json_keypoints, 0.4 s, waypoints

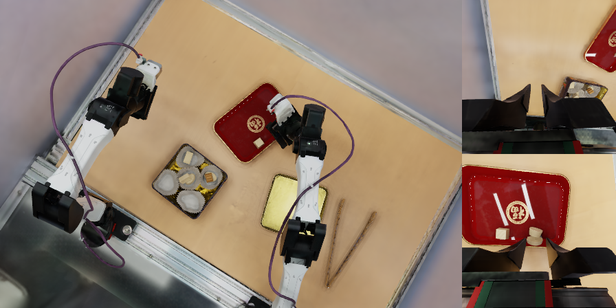R 515 -18 39, 20 65 -74, 97 -26 3, 48. L 337 348 170, 49 6 -87, 13 -99 0, 27. Camera 183 -42 1485, 12 8 -99, 52 -85 0
{"right": {"points": [491.0, -95.3, 127.4, 482.1, -8.9, 38.0, 547.7, -26.4, 40.3]}, "left": {"points": [278.2, 340.5, 274.0, 340.2, 324.5, 169.9, 334.3, 370.9, 169.8]}}

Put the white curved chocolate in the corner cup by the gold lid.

{"right": {"points": [490.7, -96.6, 117.4, 478.8, -11.0, 27.6, 544.2, -28.4, 27.8]}, "left": {"points": [278.0, 340.4, 273.9, 340.0, 324.3, 169.8, 334.1, 370.9, 169.7]}}
